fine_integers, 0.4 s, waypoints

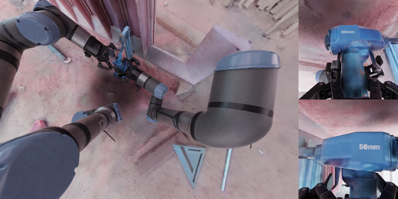R 348 248 195, 51 84 -20, -85 52 -1, 87. L 324 234 230, -27 -68 -68, 93 -37 1, 50. Camera 94 40 740, 11 3 -99, 9 -100 -2
34826,24833,19454,-9043,15900,7215,8686,32371,23394,23020,20960,14109,-9066,5030

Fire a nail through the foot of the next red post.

35960,27293,19187,-9134,15771,7356,8756,33394,25809,23043,21111,14225,-8891,1051
